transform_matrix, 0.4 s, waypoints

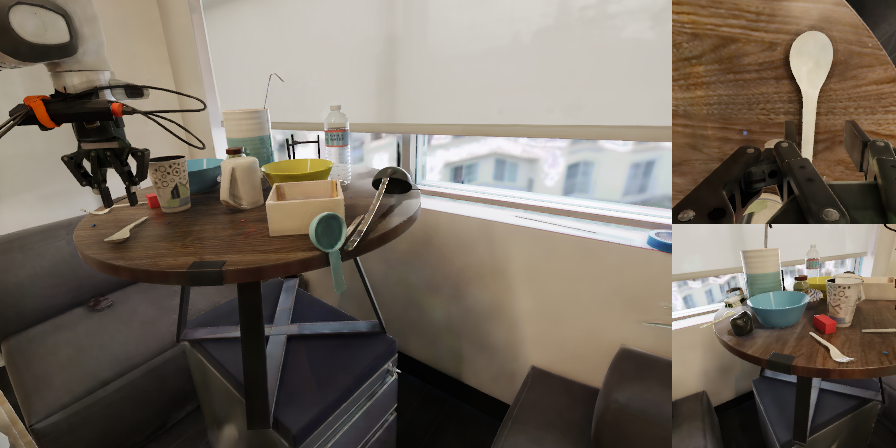R 333 92 62, 1 0 -100, -66 75 0, 41. Camera 71 -588 231, 75 55 -36, 57 -82 -5
matrix: -0.751 -0.660 0.005 0.333 -0.660 0.751 0.002 0.092 -0.005 -0.002 -1.000 0.062; gripper: 0.041

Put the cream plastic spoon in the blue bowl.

matrix: -0.754 -0.657 -0.002 0.335 -0.657 0.754 -0.001 0.092 0.002 0.001 -1.000 0.013; gripper: 0.040
